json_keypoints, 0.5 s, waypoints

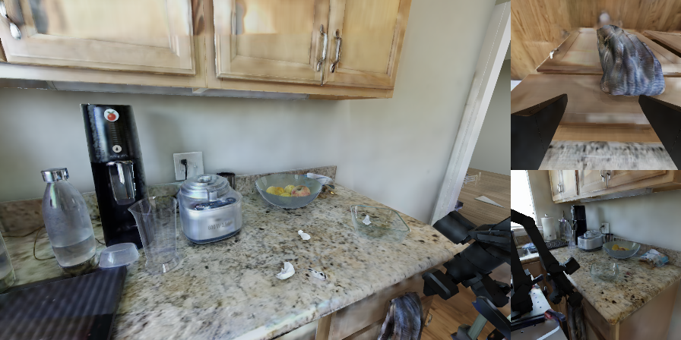R 221 5 -53, 35 -1 -94, 0 100 -1, 86. Camera 4 661 422, 88 -37 -29, -39 -92 2
{"arm": {"points": [178.6, 6.2, 59.0, 221.0, -48.3, -52.5, 220.7, 57.7, -54.1]}}

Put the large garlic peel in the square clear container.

{"arm": {"points": [194.6, 33.5, 154.2, 218.7, -19.4, 36.7, 221.3, 86.1, 37.1]}}
